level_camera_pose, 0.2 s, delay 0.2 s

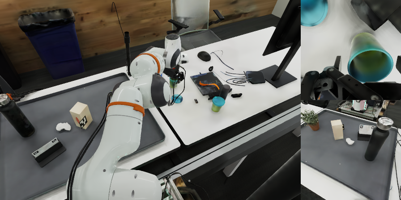R 159 842 972, 12 98 12, -68 -1 74, 88. Camera 892, 0 73 68, 100 0 0
R540711493512598512432499574088

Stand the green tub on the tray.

R540710493513599511432500574044
